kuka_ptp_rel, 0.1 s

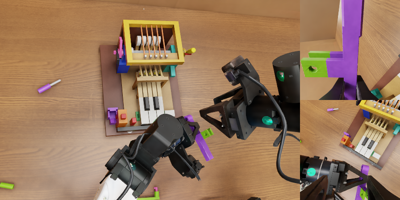R joints 29 91 121 -91 -17 3, 263 -48 374, 27 48 -83, 55 -79 -28, 50. L joints -41 73 46 -2 24 99, 247 -61 229, 33 -84 -44, -22 38 -90, 13. Camera 140 206 860, 27 -23 -93, -6 -97 23

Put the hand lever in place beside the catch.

R: PTP_REL {A1 0.24, A2 -0.48, A3 -2.77, A4 2.76, A5 -0.02, A6 0.17}
R: GRIP(50.7)
L: PTP_REL {A1 1.67, A2 0.73, A3 -1.03, A4 0.39, A5 4.81, A6 -4.68}
L: GRIP(0.0)
